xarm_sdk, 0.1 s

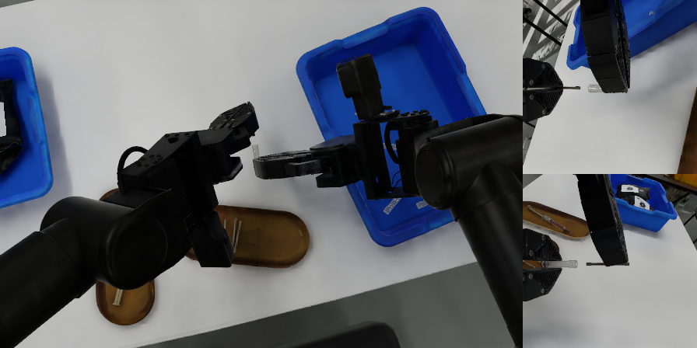R 436 -56 107, 26 71 -66, 22 -71 -67, 8. L 506 -48 141, 49 -50 -71, 26 87 -42, 2. Camera 255 -4 1021, 18 -5 -98, -25 -97 0
right.set_servo_cartesian([435.7, -56.1, 107.2, -134.4, -19.8, -2.1])
right.set_gripper_position(64)
left.set_servo_cartesian([506.2, -48.3, 141.4, -149.3, 34.0, -178.5])
left.set_gripper_position(20)

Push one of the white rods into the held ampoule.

right.set_servo_cartesian([435.6, -56.3, 106.9, -134.4, -19.8, -2.1])
right.set_gripper_position(0)
left.set_servo_cartesian([495.1, -47.0, 136.2, -149.4, 33.7, -178.6])
left.set_gripper_position(0)
